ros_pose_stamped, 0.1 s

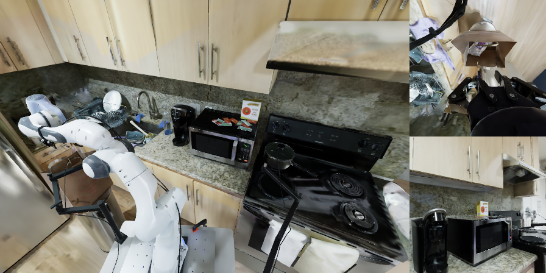R 345 737 317, 15 27 -95, -95 30 -6, 46. Camera -406 -220 956, 82 7 -57, 8 -100 0
pose: {position: {x: 0.3448, y: 0.7366, z: 0.3166}, orientation: {x: -0.588, y: 0.793, z: 0.065, w: 0.142}}
gripper: {position: 0.0459}

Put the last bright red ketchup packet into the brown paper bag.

pose: {position: {x: 0.3421, y: 0.7252, z: 0.3265}, orientation: {x: -0.590, y: 0.794, z: 0.061, w: 0.131}}
gripper: {position: 0.0453}
